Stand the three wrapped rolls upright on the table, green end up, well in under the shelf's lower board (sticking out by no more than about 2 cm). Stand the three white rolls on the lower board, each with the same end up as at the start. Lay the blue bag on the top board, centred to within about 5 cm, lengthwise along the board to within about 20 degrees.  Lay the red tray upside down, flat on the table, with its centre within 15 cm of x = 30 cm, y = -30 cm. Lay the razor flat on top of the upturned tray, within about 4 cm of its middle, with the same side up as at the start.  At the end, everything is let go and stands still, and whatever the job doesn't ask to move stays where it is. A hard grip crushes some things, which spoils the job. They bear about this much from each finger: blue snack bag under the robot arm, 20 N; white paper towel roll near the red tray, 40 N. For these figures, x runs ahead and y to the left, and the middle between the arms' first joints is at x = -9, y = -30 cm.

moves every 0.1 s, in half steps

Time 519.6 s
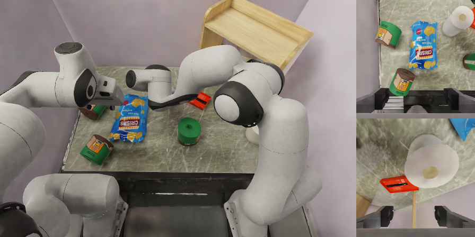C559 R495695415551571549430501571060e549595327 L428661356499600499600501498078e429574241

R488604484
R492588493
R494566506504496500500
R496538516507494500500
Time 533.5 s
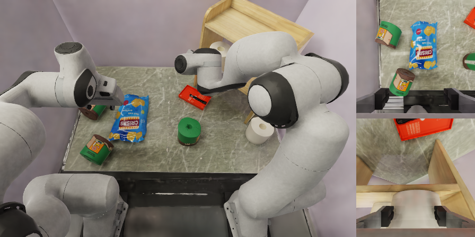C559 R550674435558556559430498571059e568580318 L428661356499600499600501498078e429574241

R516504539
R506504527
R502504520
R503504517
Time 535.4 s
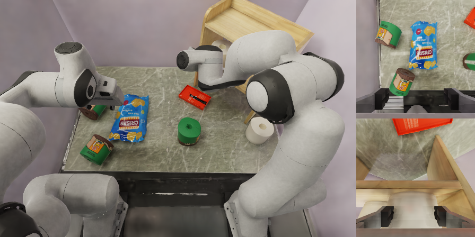C559 R550675439557557559428500570059e568582320 L428661356499600499600501498078e429574241

R463486396497498502500
R492490362497498502500
R537502340497496502500
R570510330496494505500
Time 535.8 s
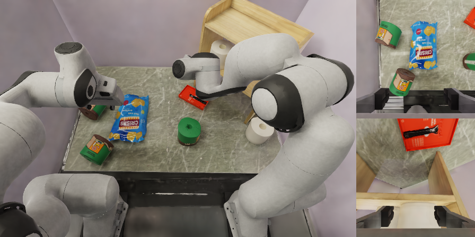C559 R546677424555560558426502568059e569577313 L428661356499600499600501498078e429574241

R590516332497490506500
R603518339498488508500
R614520349498488508500
R619522357498488508500
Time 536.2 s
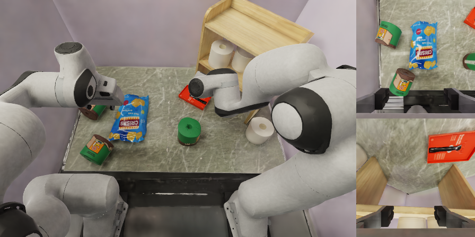C559 R560682404550564559423503563059e574571298 L428661356499600499600501498078e429574241

R624522371498486508500
R627522380498486508500
R631522392498488508500
R633522402498490508500
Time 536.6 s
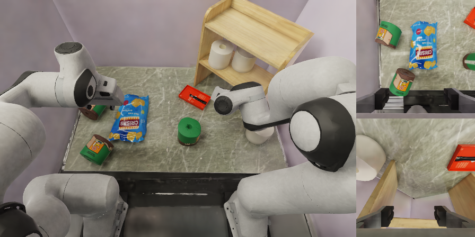C559 R577687390545566560418503558059e579568288 L428661356499600499600501498078e429574241

R635522413498490508500
R634522420498490508500
R626520430498490508500
R615520436498492508500
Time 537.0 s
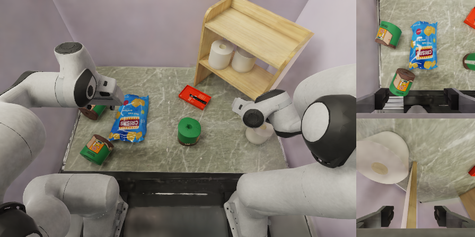C559 R601692378539570561414503552059e584567285 L428661356499600499600501498078e429574241

R571510454500496507500
R532504472501498506500
R502500487
R490498494
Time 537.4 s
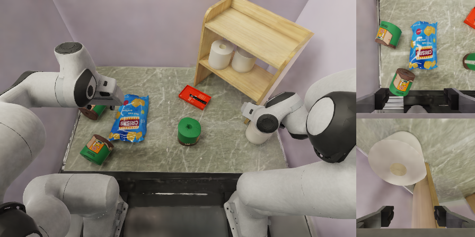C559 R609693374537571560414502551059e586567284 L428661356499600499600501498078e429574241

R491498496
R491498496
R491498496
R494496497
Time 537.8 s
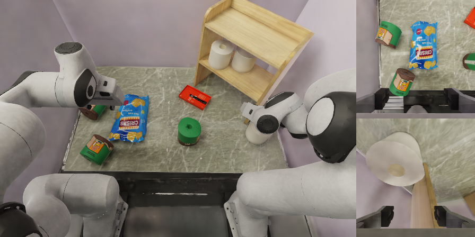C559 R608693374536571561414501550059e586567284 L428661356499600499600501498078e429574241

R498496497
R501496495
R502496496
R501496497
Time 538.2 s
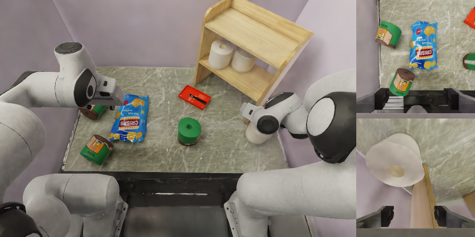C559 R607694374536571561414500550059e586567284 L428661356499600499600501498078e429574241

R499494498
R499496498
hold
hold
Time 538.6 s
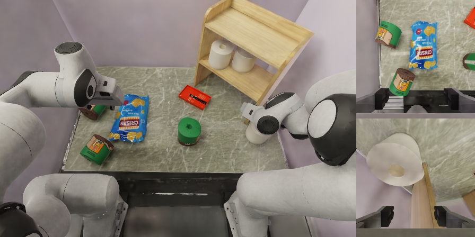C559 R607693374535570562414500550059e586567283 L428661356499600499600501498078e429574241

hold
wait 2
R500530496
R498560489
R496586486
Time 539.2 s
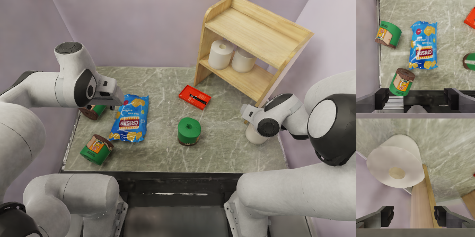C559 R607695372535570563413499549059e586567284 L428661356499600499600501498078e429574241

R496606489
R498594497
R500576504495502499500
R502552511
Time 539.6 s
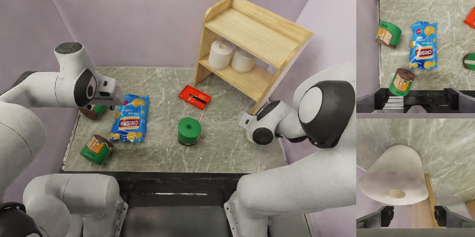C559 R606705369535570562414499550059e586569293 L428661356499600499600501498078e429574241

R503536517
R502524520
R502522520
R502524520
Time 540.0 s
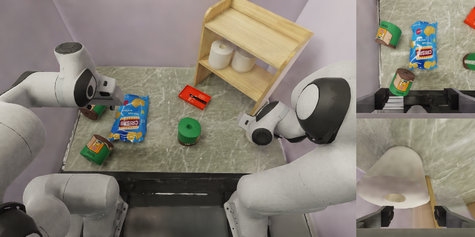C559 R607707369536570561414500550059e586569295 L428661356499600499600501498078e429574241

R502526520
R502532520
R502536520
R502542520
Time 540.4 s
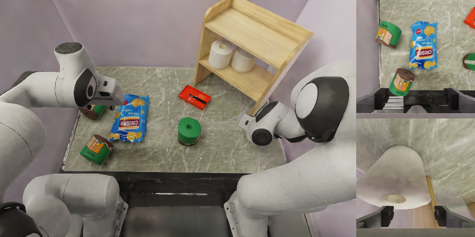C559 R607707369536570562414500550059e586570296 L428661356499600499600501498078e429574241

R501544522
R501548522
R500548523
R499542522
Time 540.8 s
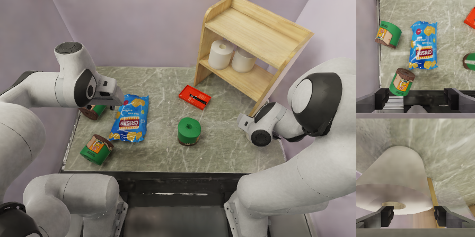C559 R608710370536570562414500551059e586571300 L428661356499600499600501498078e429574241

R498536520
R498530520
R498526517
R499522514
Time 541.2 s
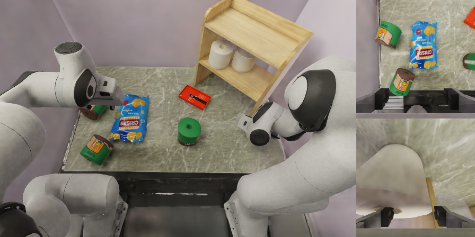C559 R607712371536570562414500550059e586572303 L428661356499600499600501498078e429574241

R500520507
R501514502
R503506498
R502500496
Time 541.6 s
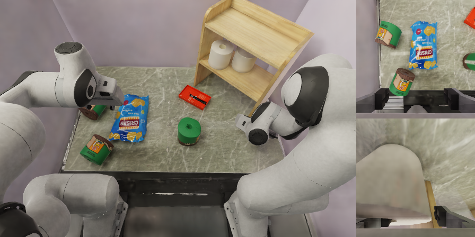C559 R607715373536571561413500550059e586573307 L428661356499600499600501498078e429574241

R502496496
R502496496
R502496496
R502496496
R502496496
R502496496
R502496496
R501496497
R501496497
R499496498
R499496498500500500495
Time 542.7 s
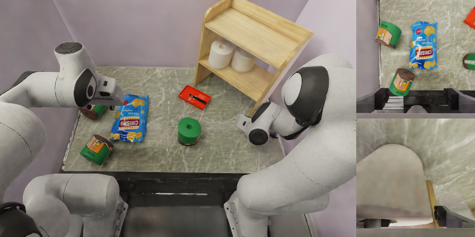C559 R608715372536571561414500550058e586574307 L428661356499600499600501498078e429574241

R499496498500500500495
R499496498500500500492
R496496498500498500492
R496496498500498500492
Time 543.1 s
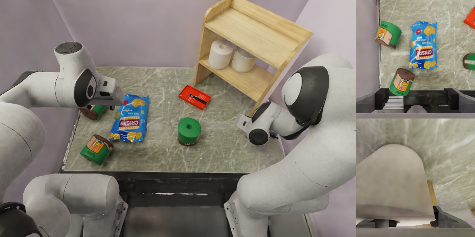C559 R608715372536571561414500550041e586573307 L428661356499600499600501498078e429574241

R496496498500500500492
R497496499500500500495
R497496499500500500492
R497496499500500500492
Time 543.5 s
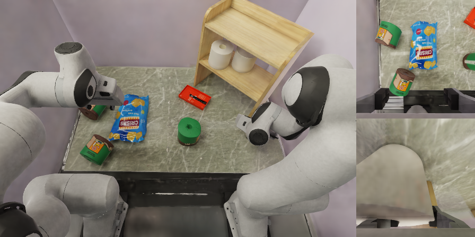C559 R607715372536571561414500550037e586573307 L428661356499600499600501498078e429574241

R498496501500500500495
R498496501500500500495
R501482502500500500506
R500468500
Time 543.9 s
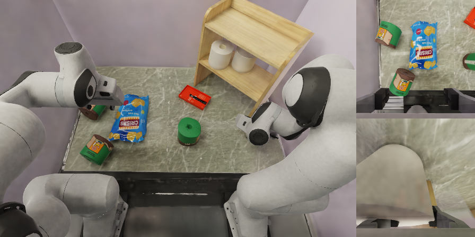C559 R607714372535571561413500550037e586573305 L428661356499600499600501498078e429574241

R500456500
R503446498
R507458496
R510472494
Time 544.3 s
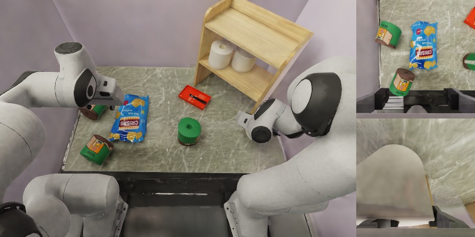C559 R606708373534570563413499548037e586571300 L428661356499600499600501498078e429574241

R510488494
R510498494496504498500
R510504497496504498500
R508504498
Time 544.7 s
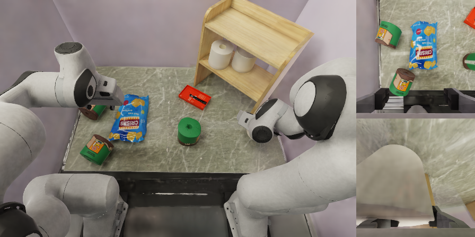C559 R607707372535570562413499549037e586570297 L428661356499600499600501498078e429574241

R504502500
hold
hold
hold
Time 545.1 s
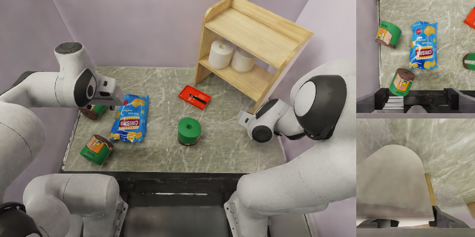C559 R607707372536570561413500550037e586570297 L428661356499600499600501498078e429574241

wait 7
R470486488500502500500
R439468471
R401446460500504500500
R373424453
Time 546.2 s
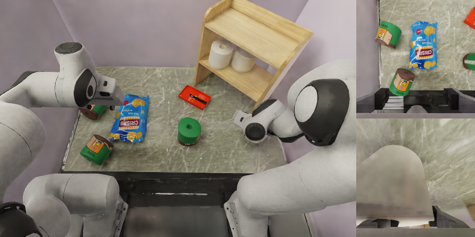C559 R599705370538573557415502553037e585569293 L428661356499600499600501498078e429574241

R388410482507502500500
R415406512509500499500
R436394537508506498500
R441388550505512497500
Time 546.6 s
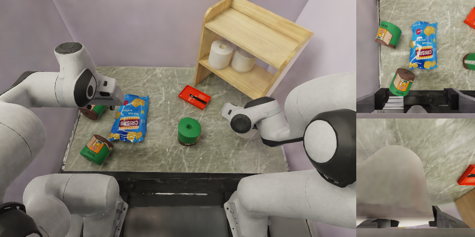C559 R585692372539573557417501556037e582567278 L428661356499600499600501498078e429574241

R429378548505514497500
R419372544507514496500
R417368536508514493500
R417368532508514493500
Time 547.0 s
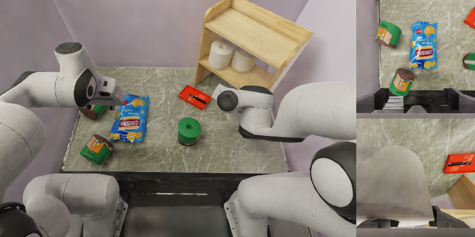C559 R572674380542573554422499562037e581567268 L428661356499600499600501498078e429574241

R425368534505516493500
R432368542503518494500
R475398561503518494500
R515428577501514495500
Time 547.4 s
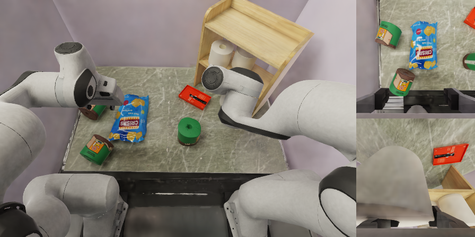C559 R562655387547571552426498568037e581568264 L428661356499600499600501498078e429574241

R552468586500512496500
R573500590498510497500
R582520594495506496500
R581524596
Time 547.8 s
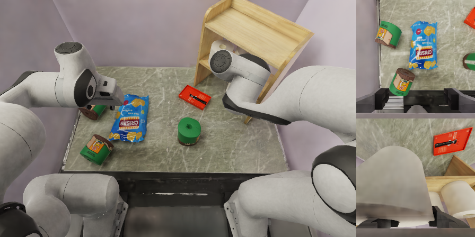C559 R572653397548572549430499571037e581567270 L428661356499600499600501498078e429574241

R576524592500500493500
R571522586501500495500
R552522569503498494500
R538520554503498494500
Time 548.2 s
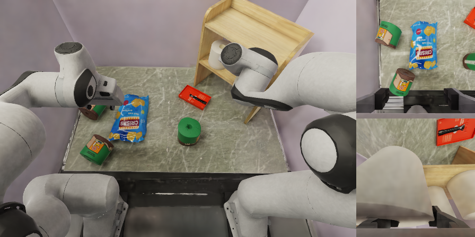C559 R581656407548573549430499571037e581567280 L428661356499600499600501498078e429574241

R528520541502498492500
R524520534503498494500
R524520534503498494500
R526522533504500495500
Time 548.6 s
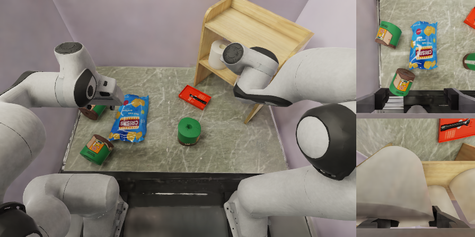C559 R584658410549573549429500571037e581567284 L428661356499600499600501498078e429574241

R521518529504500495500
R516514523504500495500
R511508519504500495500
R509504516506500494500
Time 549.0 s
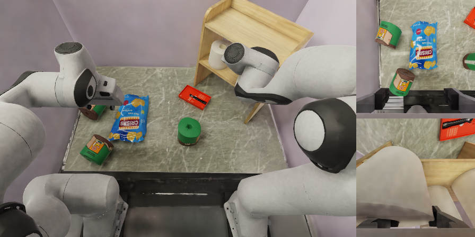C559 R585660412549573548429501571037e581568287 L428661356499600499600501498078e429574241

R508502514506500494500
R508504514507502496500
R507504512
R503506510
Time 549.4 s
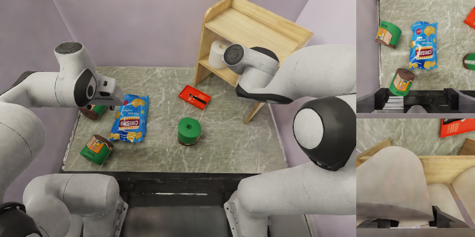C559 R586660413550571550430500571037e581568288 L428661356499600499600501498078e429574241

R501504506
hold
hold
R496496498
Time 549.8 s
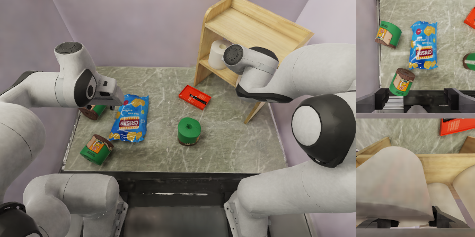C559 R586660414550571550430500571037e581568289 L428661356499600499600501498078e429574241

R498498497
hold
R501498497
R502498496
R501498497
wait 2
R501498497499500498524
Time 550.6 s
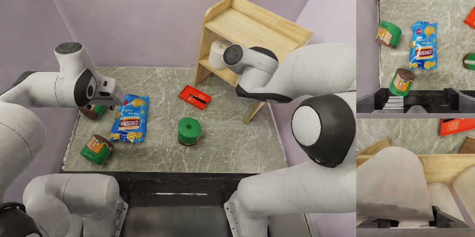C559 R586660414550571550430500571041e580568289 L428661356499600499600501498078e429574241

R501498497499500498524
R501498497499500498516
R501500495
R501500495
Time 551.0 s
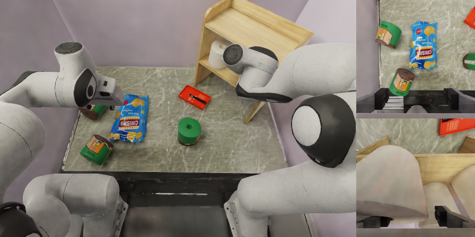C559 R586660414550570550430499571061e580568289 L428661356499600499600501498078e429574241

R501500495
R501500495
R501500495
R499482494
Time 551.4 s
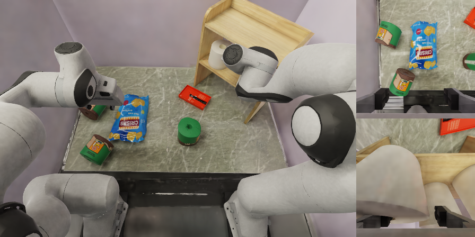C559 R586660414551570550430500571060e580568289 L428661356499600499600501498078e429574241

R495464491
R489450485
R482442480
R477454476
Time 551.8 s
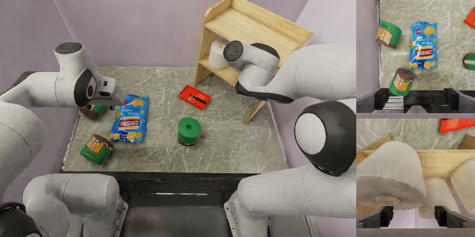C559 R586653413552568551429501571060e580567285 L428661356499600499600501498078e429574241

R474472471496500505500
R455490450496500505500
R437502428496500505500
R437524403505502497500
